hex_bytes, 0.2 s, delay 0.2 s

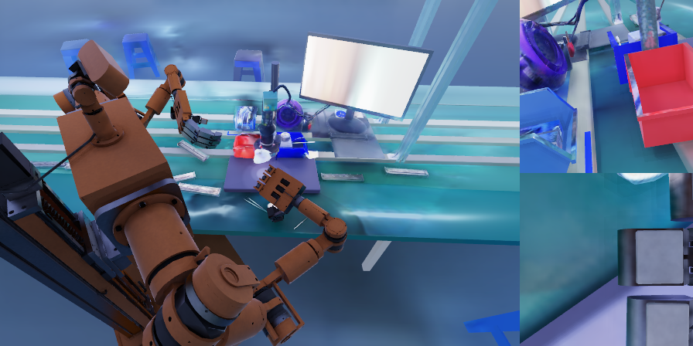R 78 843 628, 41 90 13, -11 19 -98, 17, tips -137 -53 129, -138 -95 114, -91 -103 117, -71 -129 105. L -246 743 1032, 75 37 55, 66 -31 -68, 121, tips -131 38 143, -217 178 106, -191 209 105, -161 233 94. Camera 845, 0 72 69, 100 0 0

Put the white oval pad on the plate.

83A7E476C800800800DBE800800800800800800800800800800800800800800800800800800000800800800800800800800800800800800800
